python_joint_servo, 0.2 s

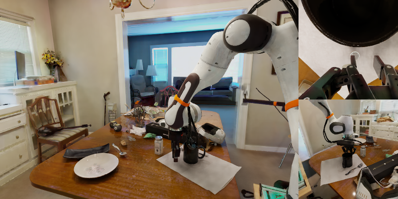R joints -23 21 -2 -132 4 155 -59, 475 -228 31, 0 -1 -100, -50 86 -1, 34. Camera 210 561 519, 46 -87 -19, -88 -47 -1
arm.servo_j([-0.408, 0.366, -0.031, -2.305, 0.063, 2.705, -1.028])
arm.gripper.move(0.034)

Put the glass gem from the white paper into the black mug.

arm.servo_j([-0.430, 0.392, -0.023, -2.277, 0.096, 2.706, -1.074])
